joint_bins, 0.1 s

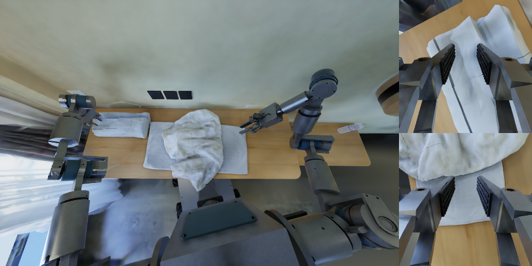R joints 156 -62 -100 -88 75 135 -22, 403 -270 238, 2 42 -91, 90 -41 -17, 32. L joints -163 -79 143 -9 -30 67 -55, 704 655 117, 19 38 -91, 79 -60 -9, 32. Camera 246 20 874, 28 -6 -96, -21 -98 0

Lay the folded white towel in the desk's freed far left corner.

128 128 128 128 128 128 128 88 137 142 126 92 128 144 125 124
